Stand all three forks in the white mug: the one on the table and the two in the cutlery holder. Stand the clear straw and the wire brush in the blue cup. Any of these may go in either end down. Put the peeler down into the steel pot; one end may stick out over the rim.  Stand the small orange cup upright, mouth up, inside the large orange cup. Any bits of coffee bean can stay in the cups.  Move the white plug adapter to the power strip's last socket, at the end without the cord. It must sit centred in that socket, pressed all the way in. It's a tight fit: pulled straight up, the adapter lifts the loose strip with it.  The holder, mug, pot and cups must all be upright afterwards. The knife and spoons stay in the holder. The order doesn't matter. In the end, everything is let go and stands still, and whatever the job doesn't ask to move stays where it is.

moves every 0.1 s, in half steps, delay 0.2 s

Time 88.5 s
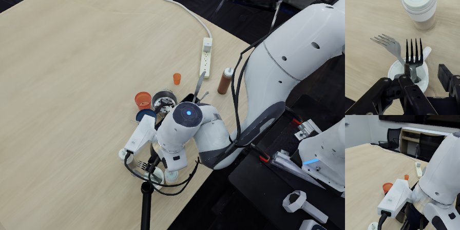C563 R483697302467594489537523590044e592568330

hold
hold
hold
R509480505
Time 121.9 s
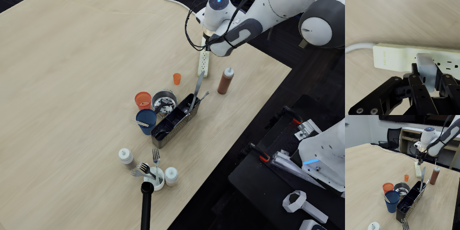C563 R546710456504595532488533406023e599579361

R487462379462502505490
R491454366457500508490
R498456375461498507490
R503460385465498507490
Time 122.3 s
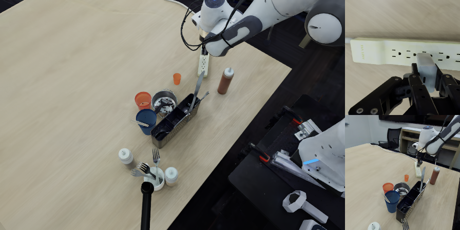C563 R541709446504598521486522403023e600577361

R508488408472498504490
R511514426476498503490
R514534448484498502490
R514544464488498504490
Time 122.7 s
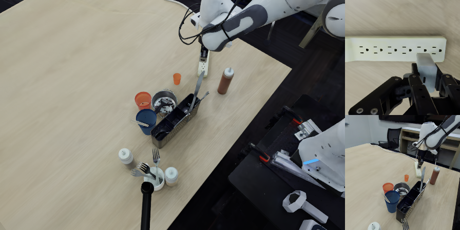C563 R539706432502600505485505401023e604573359

R511534476492496503490
R506522485495496505490
R503508490497498504490
R501500490497498504490
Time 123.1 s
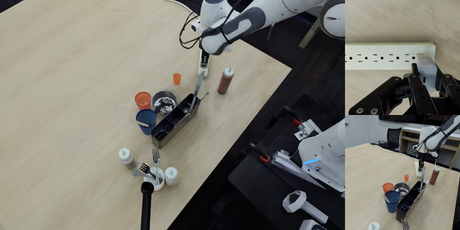C563 R540711428503600501485502401023e604574360

R499498490497498506490
R499498490497498506490
R501498492
R505498493
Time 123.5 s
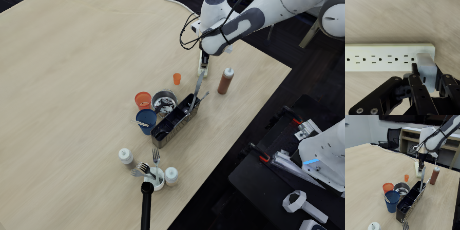C563 R540712428502600500486501401023e604574361

R505498493
R505496493
R503494496
R501492496
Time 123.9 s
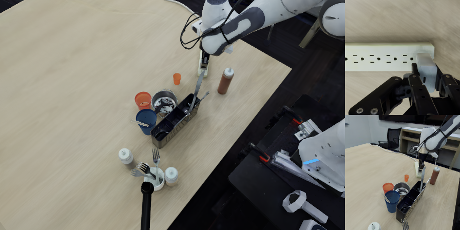C563 R540712428500600500486500401023e604574361

R502494498
R502496500
hold
hold
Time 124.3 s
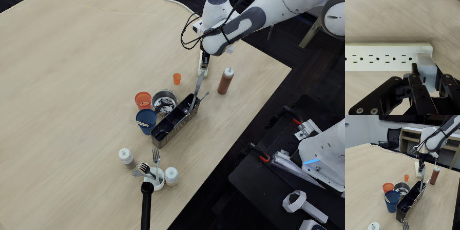C563 R540711427500600500486500401023e604573360

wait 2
R501504504
R499508508
R499510508
R499512506
R497516506
R497518504
